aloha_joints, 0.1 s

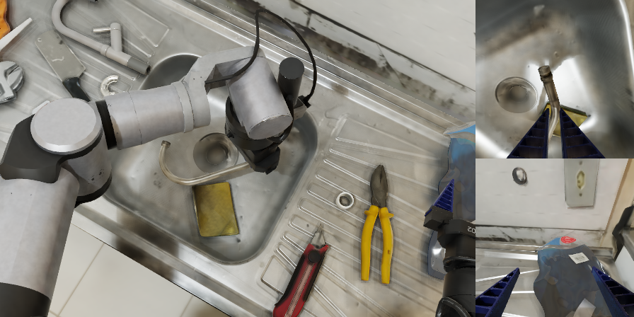R joints -10 -9 -4 -116 -18 45 -96, 533 -217 225, 95 15 -28, 15 -99 -4, 103. L joints -72 41 -65 -67 80 80 73, 435 157 96, -3 -6 -100, -41 -91 7, 16. Camera 185 45 1029, 25 14 -96, 49 -87 0
[-1.257, 0.723, -1.129, -1.168, 1.391, 1.397, 1.282, 0.15, -0.168, -0.153, -0.062, -2.021, -0.317, 0.778, -1.668, 1.00]

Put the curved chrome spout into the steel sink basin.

[-1.200, 0.660, -1.166, -0.976, 1.376, 1.299, 1.634, 0.00, -0.168, -0.153, -0.062, -2.021, -0.317, 0.778, -1.668, 1.00]
